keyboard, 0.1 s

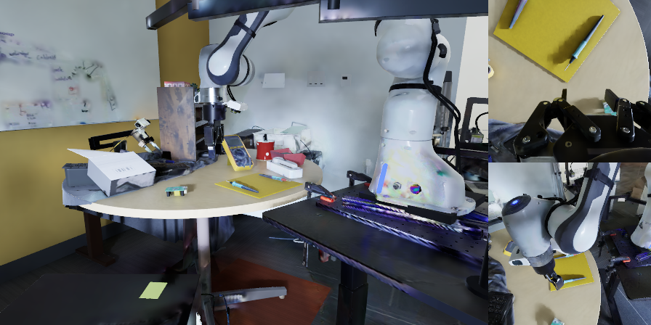R -97 190 1007, 1 100 -3, -20 -3 -98, 71. Camera 304, 0 21 98, 100 1 0

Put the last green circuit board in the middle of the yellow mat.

> a10 f3 s9 q1 x1
